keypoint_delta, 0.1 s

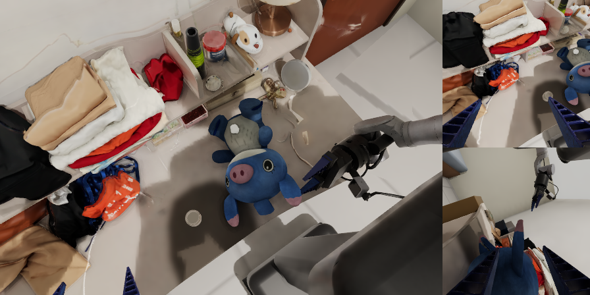R 208 718 145, -77 -25 -59, 3 -94 35, 68. L -204 509 -51, -18 58 79, 98 2 21, 103. Camera 854, 0 94 33, 100 0 0

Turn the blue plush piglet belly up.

R523497519499506500499497503
